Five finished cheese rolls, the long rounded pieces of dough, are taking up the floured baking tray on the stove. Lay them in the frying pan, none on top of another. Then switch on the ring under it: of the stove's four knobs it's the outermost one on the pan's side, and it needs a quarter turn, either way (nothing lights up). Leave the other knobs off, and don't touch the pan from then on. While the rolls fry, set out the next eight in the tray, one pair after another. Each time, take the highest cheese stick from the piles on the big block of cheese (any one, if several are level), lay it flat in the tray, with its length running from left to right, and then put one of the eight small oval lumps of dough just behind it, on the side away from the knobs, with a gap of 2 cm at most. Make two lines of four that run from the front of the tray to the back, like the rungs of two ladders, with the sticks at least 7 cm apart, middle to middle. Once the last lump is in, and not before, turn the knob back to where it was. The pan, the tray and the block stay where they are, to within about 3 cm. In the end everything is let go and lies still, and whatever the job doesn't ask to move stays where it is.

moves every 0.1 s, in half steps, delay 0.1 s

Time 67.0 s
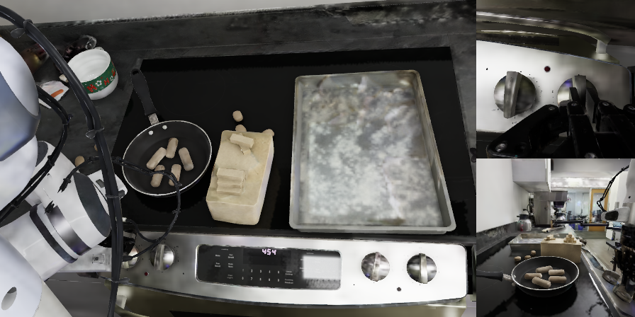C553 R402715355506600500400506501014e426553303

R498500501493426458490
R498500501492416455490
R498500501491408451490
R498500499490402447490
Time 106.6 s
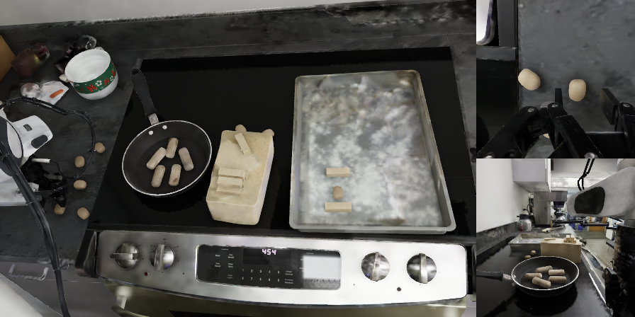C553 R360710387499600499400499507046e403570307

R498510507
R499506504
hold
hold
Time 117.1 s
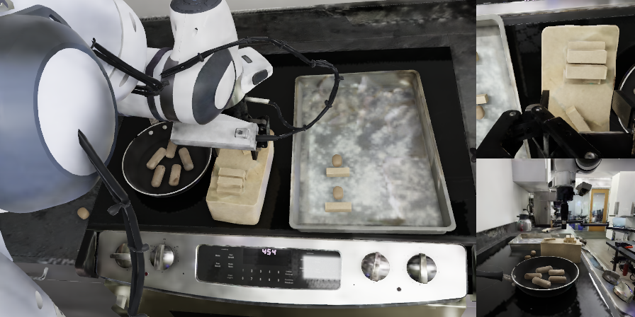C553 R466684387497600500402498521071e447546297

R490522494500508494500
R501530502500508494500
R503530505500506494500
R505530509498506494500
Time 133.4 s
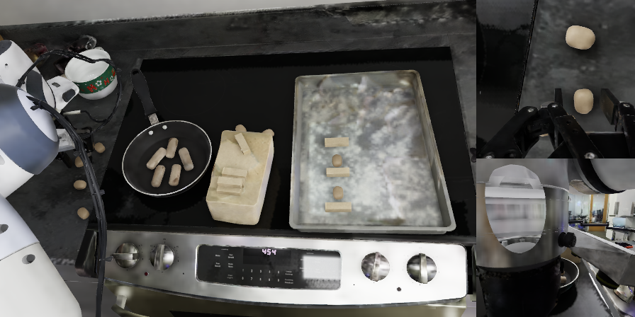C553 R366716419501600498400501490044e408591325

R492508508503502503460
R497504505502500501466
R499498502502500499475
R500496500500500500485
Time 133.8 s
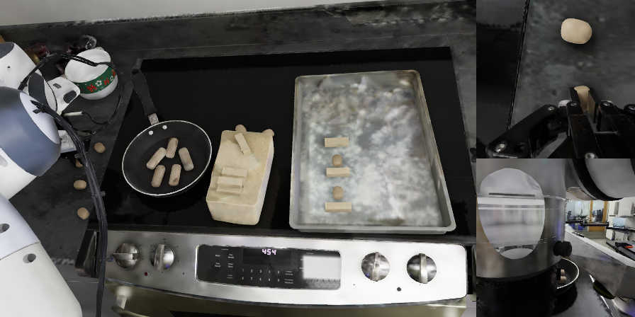C553 R365717420500600500400500491015e408592326

R501480498500500500485
R503464497500500500485
R524426496
R544392492
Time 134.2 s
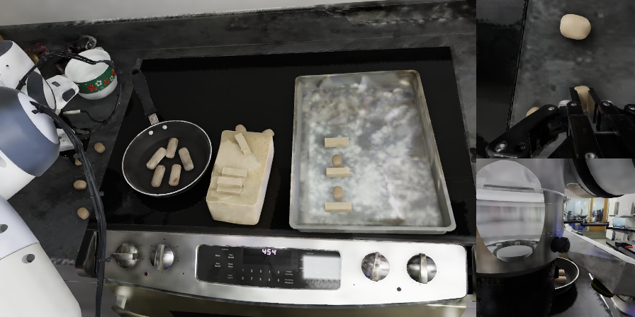C553 R365715422500600501400500491015e408590325

R591374484496502499490
R633372470494502500490
R670394461492500500490
R688416453490500501490
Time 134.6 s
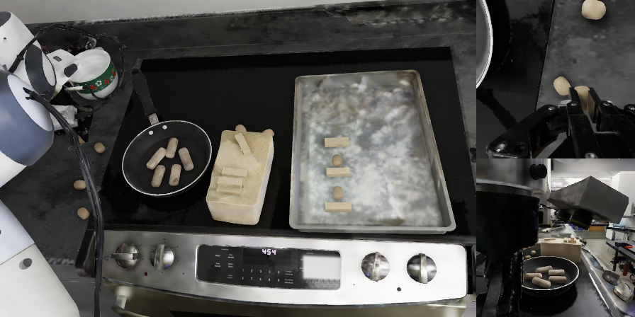C553 R378699426501600504400501495015e413581323

R696438449490500501490
R691452449490500503490
R685464450493498504490
R678472454495498503490
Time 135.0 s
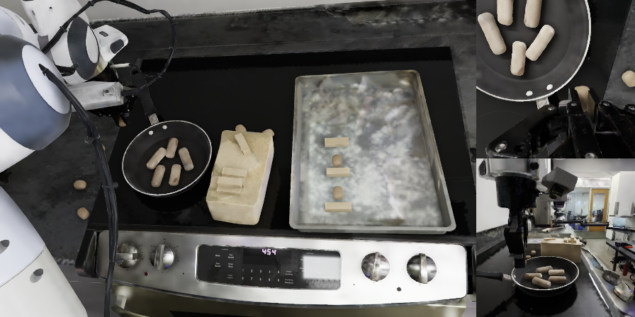C553 R409692426502600501400502499015e424570321

R677478457497500505490
R673482460
R673486464497500505490
R671486466
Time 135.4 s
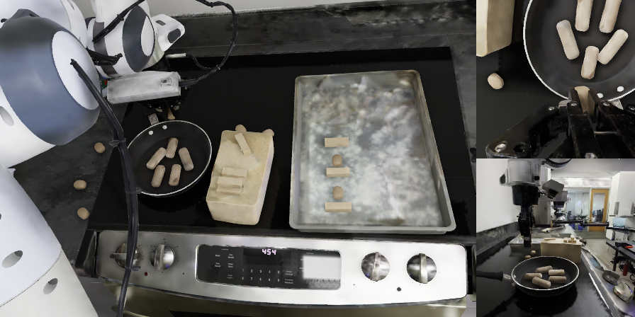C553 R437690424502600500400502502015e434566321

R670488469499500504490
R668490471
R667494474500500506490e580488497
R665498476e581496501
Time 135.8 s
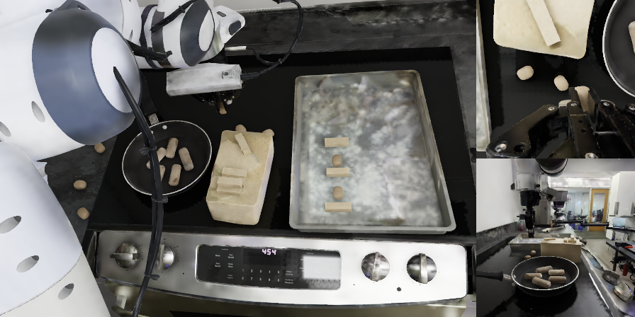C553 R462690424503600500400503505015e442565322

R665506481500500506490
R663514489
R655530498499498504490
R649544501497498505490
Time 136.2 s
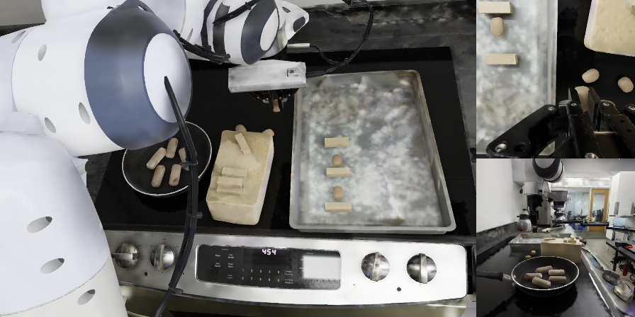C553 R494691421502600501400502509015e454568323

R625558504497496505490
R603564505498496507490
R572568505498494507490
R550566507498494507490
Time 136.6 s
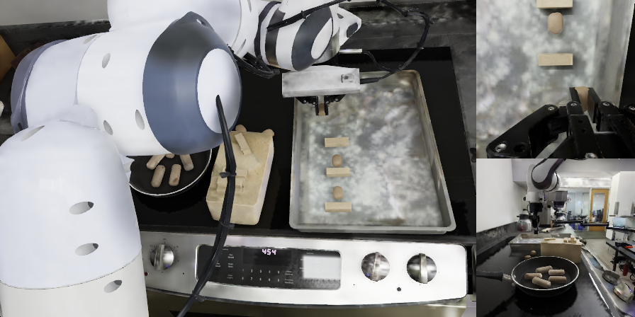C553 R513699420503600500401503511015e462575328

R529566509498494507490
R516566512500494506490
R506556515500494506490
R502546514502494506490
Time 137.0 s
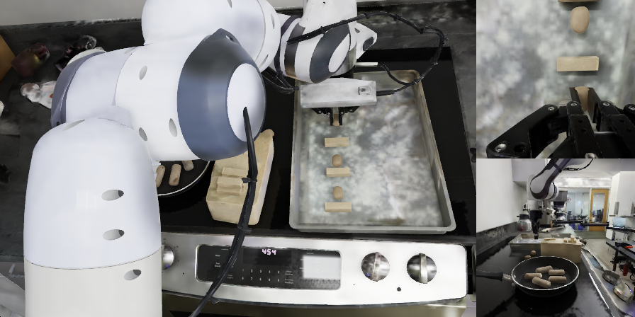C553 R518709421502600499401502511015e466583331

R501532512502494506490
R501522510503494505490
R501512502503494505490
R498504494503494505490
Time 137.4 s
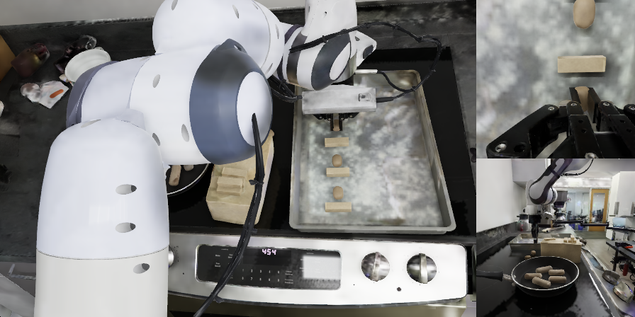C553 R518713422502600499401502511015e467587333

R498500492502494506490
R496500493502494506490
R496500493502494506490
R496500493502494506490
R496500493502494506490
R494500493502496506490
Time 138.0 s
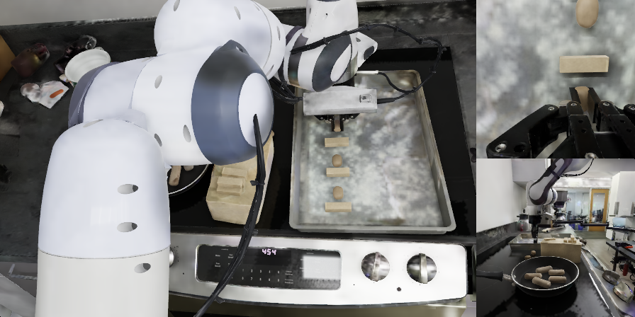C553 R518714422502600499401502511015e467587333

R496498493
R497496495
R497494495
R495492495
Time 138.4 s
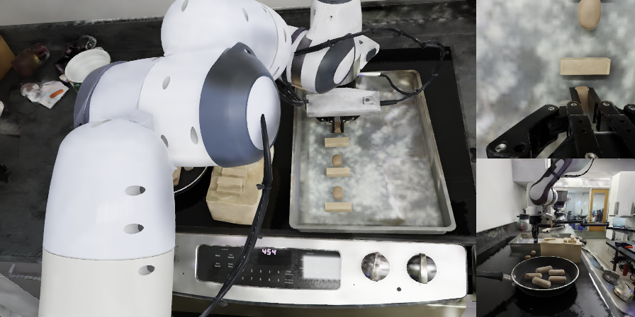C553 R518714422500600500400500509015e468587333

R495492495
R495494495
R497496495
R498498494
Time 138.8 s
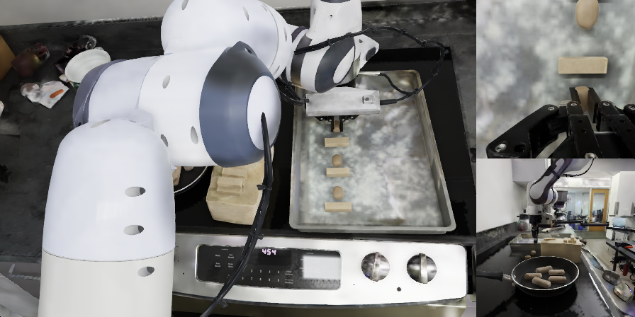C553 R518713422499600500400499509015e469587332

hold
hold
hold
hold
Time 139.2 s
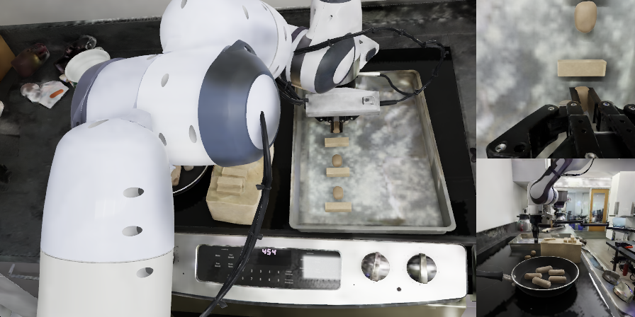C553 R517713421499600500400499509015e469586332

hold
R501500502499498498514
R501500502499498498513
R501482502499500498513
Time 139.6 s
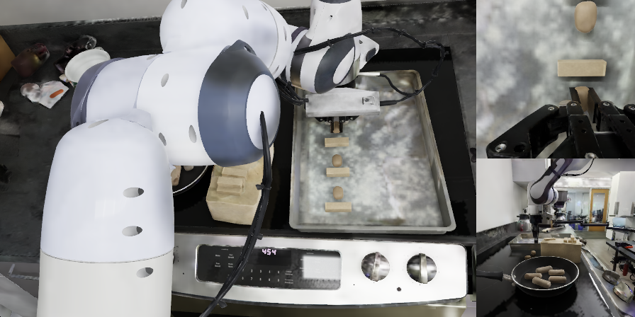C553 R517713421499600500400499509021e468586332

R502466499499500498506
R489428489499502498540
R474396472498504499540
R436384439496506499540
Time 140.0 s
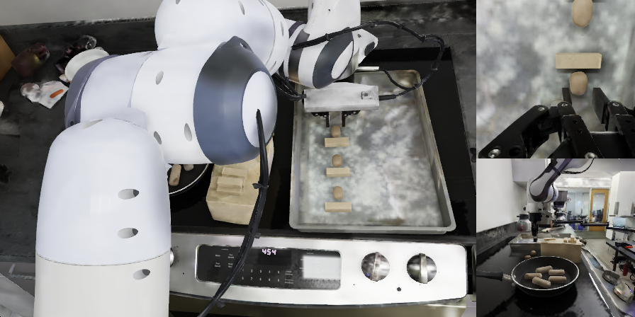C553 R517707422500600502400500509039e466580329

R403384410494510500535
R373406381494514500526
R360428364494516500517
R356450357495518497508
